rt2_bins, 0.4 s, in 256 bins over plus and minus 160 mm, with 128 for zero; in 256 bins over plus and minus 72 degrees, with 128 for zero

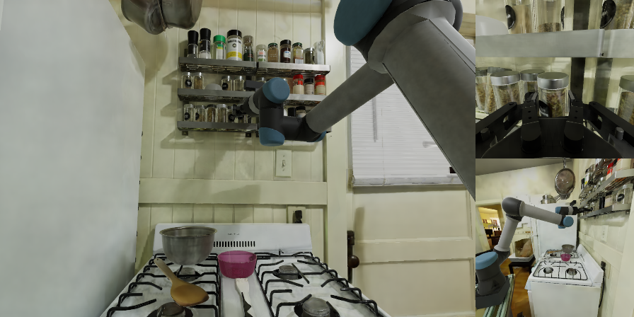R 815 119 539, 100 -5 0, -5 -100 0, 41. Camera -61 502 277, 92 -38 9, -38 -92 1

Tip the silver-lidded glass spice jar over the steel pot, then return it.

0 128 128 138 128 128 128 254
